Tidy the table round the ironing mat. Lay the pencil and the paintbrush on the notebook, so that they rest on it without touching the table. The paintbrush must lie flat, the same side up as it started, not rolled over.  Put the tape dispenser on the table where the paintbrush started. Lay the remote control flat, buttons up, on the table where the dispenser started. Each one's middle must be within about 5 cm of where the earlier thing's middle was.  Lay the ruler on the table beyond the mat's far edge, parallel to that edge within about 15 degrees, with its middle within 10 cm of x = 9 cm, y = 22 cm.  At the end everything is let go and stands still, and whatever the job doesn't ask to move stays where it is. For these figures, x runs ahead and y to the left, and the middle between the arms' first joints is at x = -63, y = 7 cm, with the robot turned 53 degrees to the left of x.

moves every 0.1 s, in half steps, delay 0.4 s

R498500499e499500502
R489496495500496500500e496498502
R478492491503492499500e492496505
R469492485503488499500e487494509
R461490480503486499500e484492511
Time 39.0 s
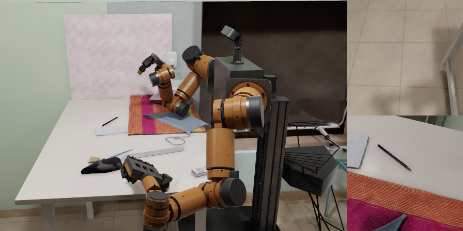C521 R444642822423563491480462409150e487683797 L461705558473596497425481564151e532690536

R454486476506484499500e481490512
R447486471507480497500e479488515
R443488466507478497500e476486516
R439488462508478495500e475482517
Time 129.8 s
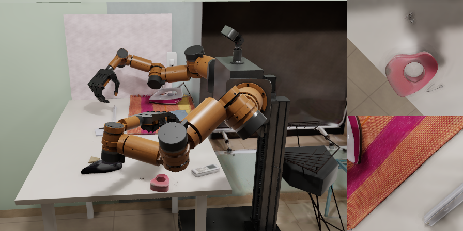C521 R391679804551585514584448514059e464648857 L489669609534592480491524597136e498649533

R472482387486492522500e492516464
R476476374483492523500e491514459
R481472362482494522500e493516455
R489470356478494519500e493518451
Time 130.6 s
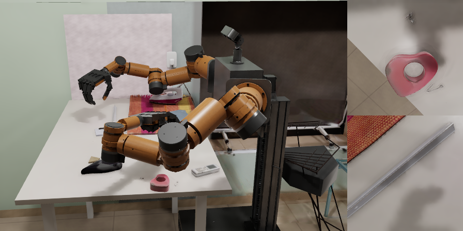C521 R380671765524597501593477528060e461653844 L489669609534592480491524597136e498649533

R530476370477504507500e506520442
R535482380477506502500e509522444
R540490388479506499500e511520445
R543498399483508494500e513516446
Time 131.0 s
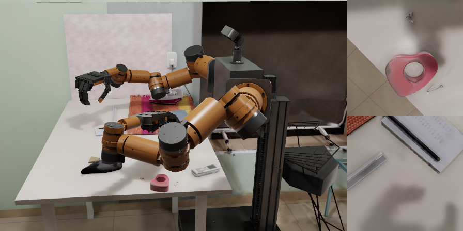C521 R381662729509598480595497531060e461658832 L489669609534592480491524597136e498649533

R545508410486510491500e512514451
R547516421489508491500e516516453
R547520433490508489500e516516456
R542524444495510490500e516512460
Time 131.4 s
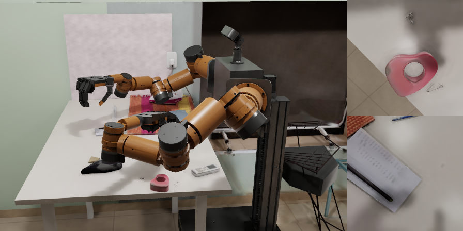C521 R387658707506594466596504526060e463662821 L489669609534592480491524597136e498649533

R542526453498508489500e515510465
R538526462499506490500e514508471
R533524471500504493500e512508477
R524518480500502496500e508506484
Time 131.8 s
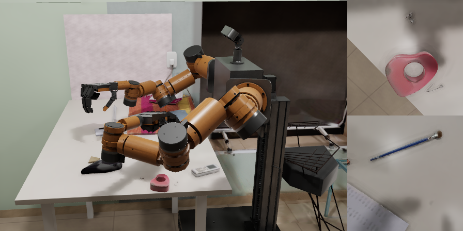C521 R397661689510589456598498518060e466665810 L489669609534592480491524597136e498649533

R514510490500502496500e504502490
R505504496e500500496
hold
hold
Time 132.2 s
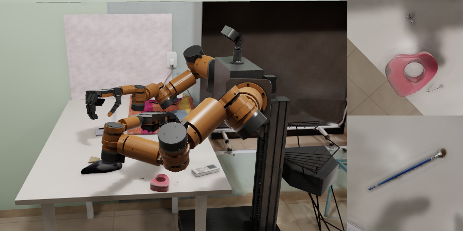C521 R403666682513588455599492513060e468667804 L489669609534592480491524597136e498649533

hold
hold
R503502502505504503488
R507506504511506505488
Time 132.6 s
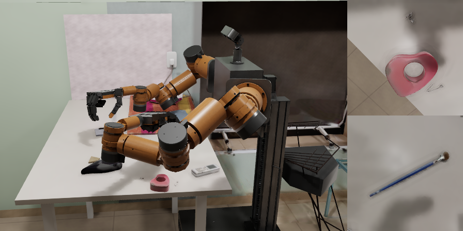C521 R405667681514588455599490513060e469667803 L489669609534592480491524597136e498649533

R518524509526514507488
R525540513540524511488
R534572510545524512500e532506435
R535600512547524511500e548516428
R530612509537518505500
R521610504527510503500
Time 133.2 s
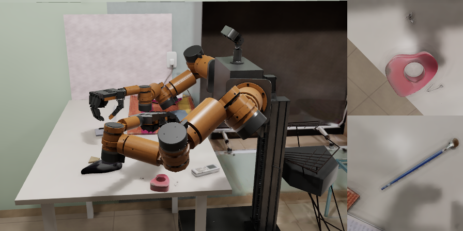C521 R406671684506595469600494501034e470666800 L489669609534592480491524597136e498649533

R510590504515506502500
R506570502506502502500
R503548502
R502534501
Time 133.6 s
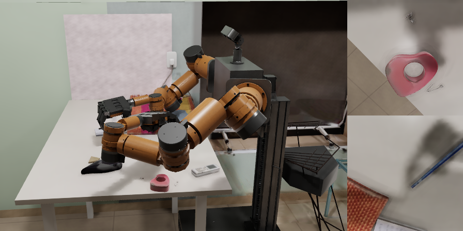C521 R412692686497600499599503486034e477668788 L489669609534592480491524597136e498649533

R497522501500500500492
R494512501500500500492
R494510501500500500494
R497510501500500500494
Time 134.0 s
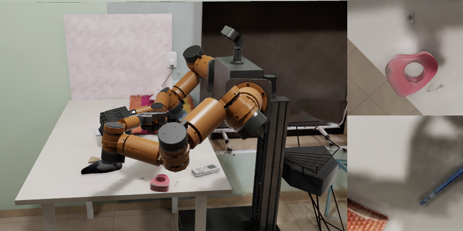C521 R413706687496600504599505484035e481671786 L489669609534592480491524597136e498649533

R497508501500500500493e493492500
R497508501500500500494e493492500
R496504502
R499500502
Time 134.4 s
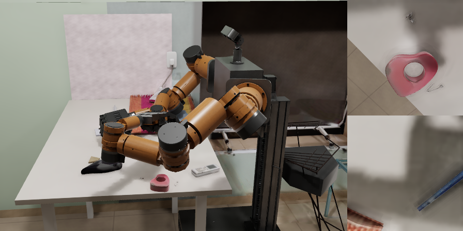C521 R412709687496600504599505484019e482671786 L489669609534592480491524597136e498649533

hold
hold
hold
hold
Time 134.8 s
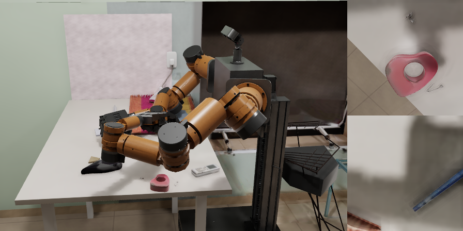C521 R412709686496600503599504484012e481670786 L489669609534592480491524597136e498649533

R499498502
R500496500
R500490500
R500486500
R498482499
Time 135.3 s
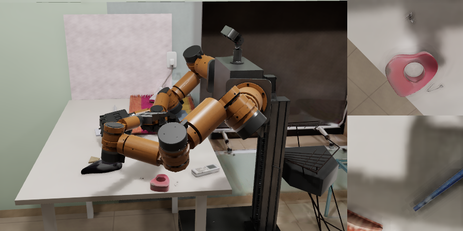C521 R412709687496600504599505484012e481670786 L489669609534592480491524597136e498649533

R498478499
R500486500
hold
hold
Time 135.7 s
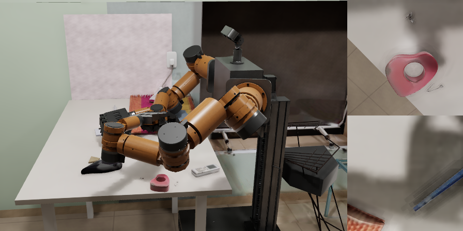C521 R412707687496600504599505484012e480670786 L489669609534592480491524597136e498649533

hold
R499500502
R500500504500502500500
R499500509500506500500
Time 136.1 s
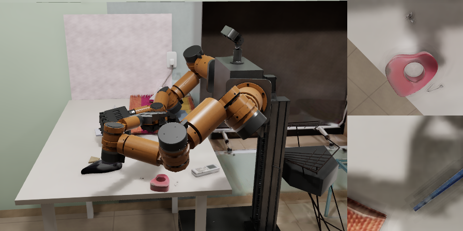C521 R412705687496600504599505484012e480669786 L489669609534592480491524597136e498649533

R498500511500508500500
R499500513500508500500
R499500516500510500500
R497500517500510500500
R497500517500512500500
R495500518500512500500
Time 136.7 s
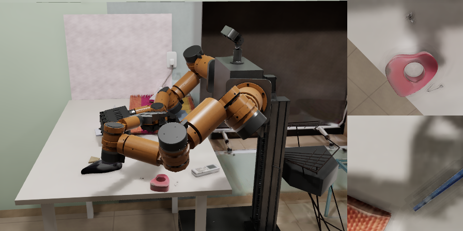C521 R412705689496600504598505480012e480669786 L489669609534592480491524597136e498649533

R497498517500512500500
R497498517500512500500
R497498517500512500500e496490491
R495498518500512500500e496488491
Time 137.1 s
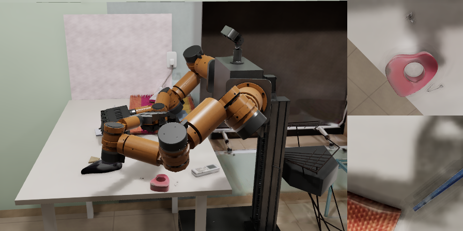C521 R411705693496600504596505471012e482670784 L489669609534592480491524597136e498649533

R494496517500512500500
R495500516500512500500
R497500517500512500500
R497498517500512500500
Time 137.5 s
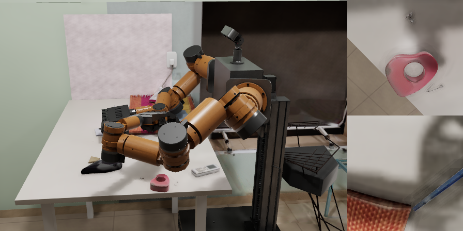C521 R410704697497600505592505462012e482669782 L489669609534592480491524597136e498649533

R497498517500512500500
R497500519500512500500
R497500519500512500500
R497498519500512500500e496490495
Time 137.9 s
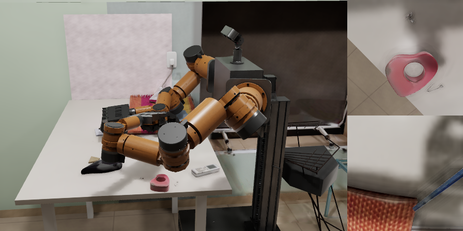C521 R409704700497600505589505455012e483668780 L489669609534592480491524597136e498649533

R497498519500510500500e494488494
R495498518500510500500
R497500519500512500500
R499500521500512500500
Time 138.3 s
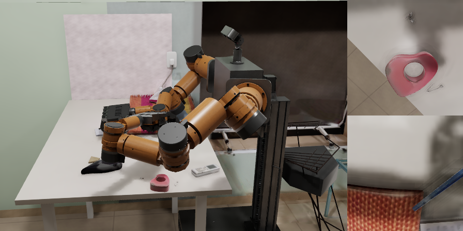C521 R408704705498600505584505445012e485667778 L489669609534592480491524597136e498649533

R499500521500510500500
R500500519500510500500
R500500519500510500500
R500500519500510500500
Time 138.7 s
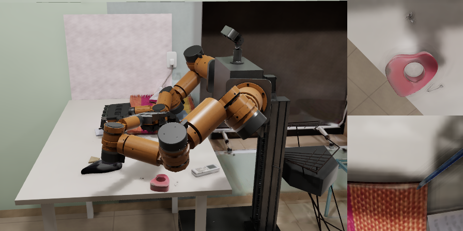C521 R408704709498600506579505439012e485666777 L489669609534592480491524597136e498649533

R499500521500510500500
R500500519500510500500e493492500
R500502519500508500500e490490501
R500498519500508500500
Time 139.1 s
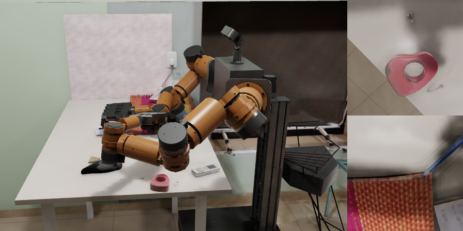C521 R408704714499600506574505433012e486666775 L489669609534592480491524597136e498649533

R500500519500510500500
R500500519500508500500
R500500519500508500500
R500502519500508500500
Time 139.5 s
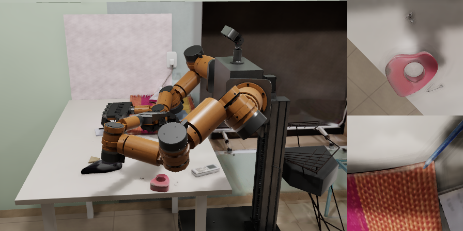C521 R408704718499600506569505427012e485664775 L489669609534592480491524597136e498649533

R501502517500508500500
R501502517500508500500
R501500517500508500500
R501500517500508500500
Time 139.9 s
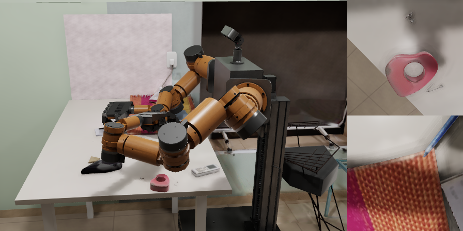C521 R408704723500600506564505423012e485664775 L489669609534592480491524597136e498649533

R501500517500508500500
R501502517500508500500e493492500
R501502517500508500500e491490499
R498498518500508500500
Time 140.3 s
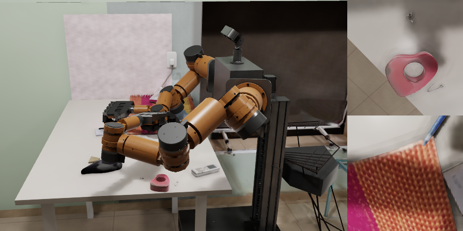C521 R408704726500600506559505419012e486664774 L489669609534592480491524597136e498649533

R499500516500508500500
R499502516500508500500
R499502516500508500500
R499502509
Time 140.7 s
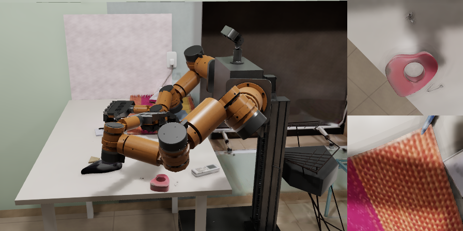C521 R408705730501600506554505416012e485663774 L489669609534592480491524597136e498649533

hold
hold
hold
R500500504499502502500
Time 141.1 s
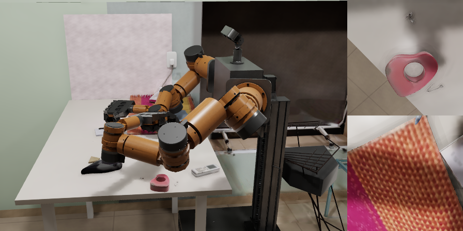C521 R408705734501600506549505413012e485663773 L489669609534592480491524597136e498649533

R498502511499506502500
R500504512
R500504507500504500500
R500508504
R500510500
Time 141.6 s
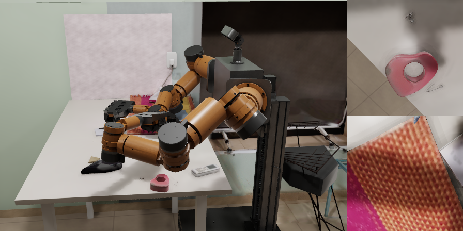C521 R408705734500600505547505412012e486663773 L489669609534592480491524597136e498649533

R500508500
hold
hold
hold
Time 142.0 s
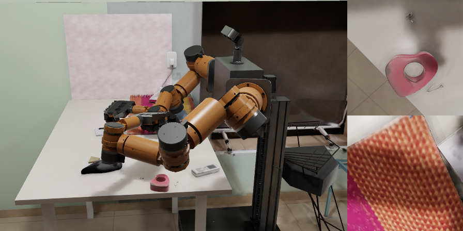C521 R408707736500600505545505411012e487663772 L489669609534592480491524597136e498649533

R500482500499500502500
R498464499498498506500
R490430496496494521500
R487402494493490533500
R485394486488484537509
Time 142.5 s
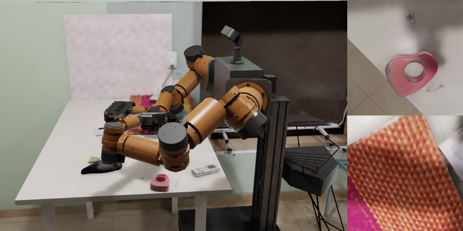C521 R408706736500600505545505411012e486663773 L489669609534592480491524597136e498649533

R482392479483480539509
R480400461478466527507
R478410441475454513505
R479448428479446492507e464504572
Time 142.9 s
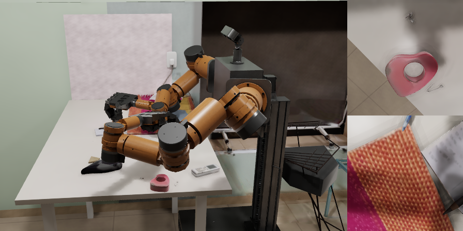C521 R406690734482598500549509413016e480662779 L489669609534592480491524597136e498649533

R481484422488440474505e474510571
R484502431491446473500
R485504441492454479500
R487500461493470489500
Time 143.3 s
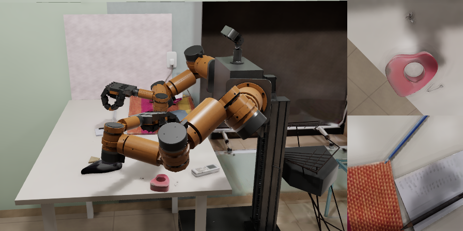C521 R402670723472593477571504430028e470660791 L489669609534592480491524597136e498649533

R490496479493484496500e506518513
R495500492497492498500e511520502
hold
hold
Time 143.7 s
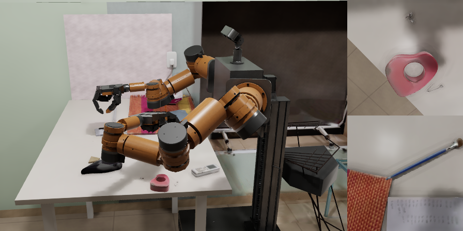C521 R399670708499594465592486462031e465661803 L489669609534592480491524597136e498649533

hold
hold
R507504500509508501500
R516510501516516501500
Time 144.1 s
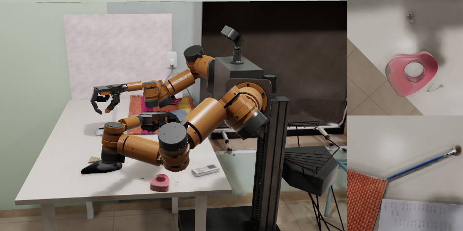C521 R398670706503593463593484467031e467662803 L489669609534592480491524597136e498649533

R538546496533530500500
R553582498549542500500e574496357
R550604492543534499500e587506378
R540620492533524497500
R522602499520514498500
R511580498508504498500
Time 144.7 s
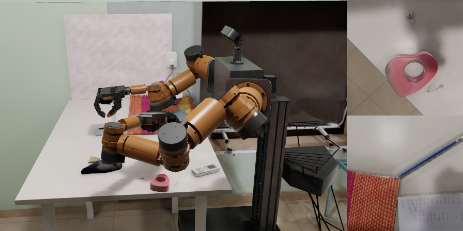C521 R403678708497598483585493448031e471661790 L489669609534592480491524597136e498649533

R504556500
R502536501
R499522502500500500496
R497512505
